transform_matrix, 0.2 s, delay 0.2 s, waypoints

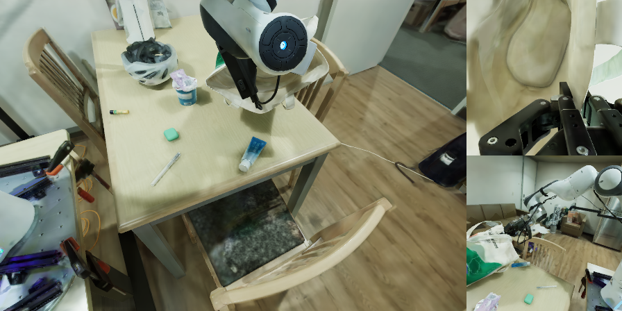R 736 82 296, 47 77 -43, -21 57 79, 12. Camera 361 -421 590, 31 55 -78, 87 -49 0
matrix: -0.857 -0.213 0.469 0.736 0.281 0.570 0.772 0.082 -0.432 0.794 -0.429 0.296; gripper: 0.012

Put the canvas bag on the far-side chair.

matrix: -0.829 -0.272 0.488 0.765 0.327 0.471 0.819 0.134 -0.453 0.839 -0.302 0.246; gripper: 0.000
